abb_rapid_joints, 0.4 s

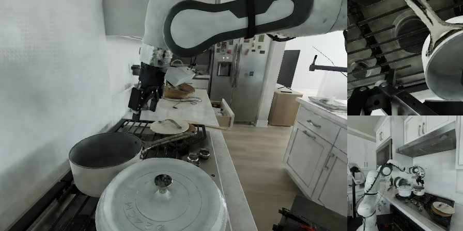R joints 10 11 15 -92 -6 116 8, 625 263 224, 23 6 -97, -30 95 -1, 87. Camera 214 589 425, 62 -70 -36, -74 -67 4
MoveAbsJ [10.4,10.6,14.6,-92.2,-6.0,116.1,7.6], vmax, fine, tool0;
g_MoveTo 86.6;

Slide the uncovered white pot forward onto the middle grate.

MoveAbsJ [13.0,20.1,14.8,-81.1,-8.5,115.9,9.5], vmax, fine, tool0;
